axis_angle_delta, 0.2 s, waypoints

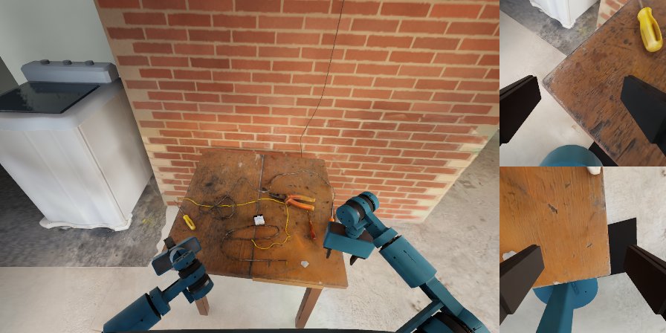R 479 -320 63, 1 0 -100, -32 -95 0, 72. L 501 269 65, 51 38 -77, 60 -80 0, 72. Base. Camera 60 -2 847, 76 0 -65, -1 -100 0

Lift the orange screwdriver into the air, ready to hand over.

right position: 0.0 -0.1 0.0; rotation: 0.61 -0.76 -0.21 0.2
left position: 0.0 0.0 0.0; rotation: -0.40 0.70 -0.59 0.4
base: 2.0 -0.3 0.1
